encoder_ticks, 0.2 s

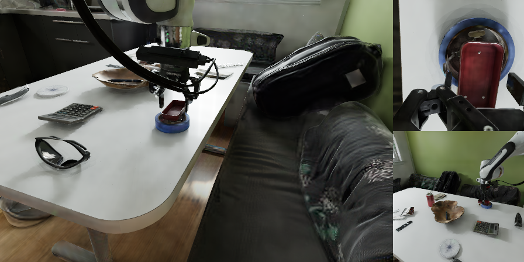R joints -9 48 4 -90 -2 138 -34, 683 -73 43, -3 2 -100, -46 89 3, 71. Camera 269 -507 322, 66 55 -51, 66 -75 4
1942,2595,2092,1020,2030,3622,1664,71

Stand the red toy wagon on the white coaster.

1954,2602,2082,1025,2026,3639,1689,72
